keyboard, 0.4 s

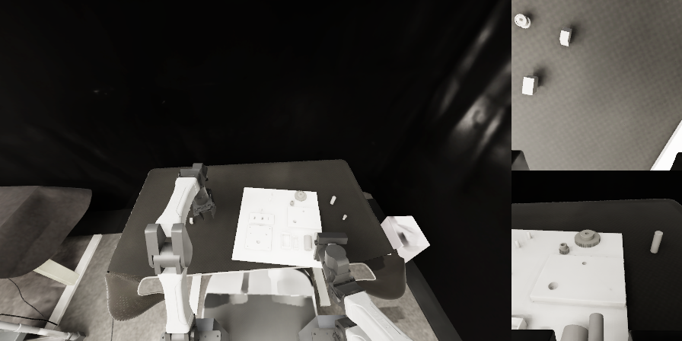R 235 792 359, 2 35 93, 100 1 -2, 12. L -215 757 459, -1 99 14, 94 -4 34, 38. Camera 865, -1 72 70, 100 2 0

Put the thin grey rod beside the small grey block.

R> a36 r10 q4 x12 L> d39 r8 s23 k1 q5 x1
